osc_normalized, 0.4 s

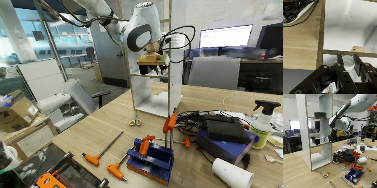R 734 -47 349, 50 8 -87, -16 99 0, 25. Camera 126 -340 534, 73 53 -43, 55 -83 -9

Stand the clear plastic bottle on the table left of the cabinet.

[-0.073, 0.002, 0.118, 0.000, 0.000, 0.000, 0.99]
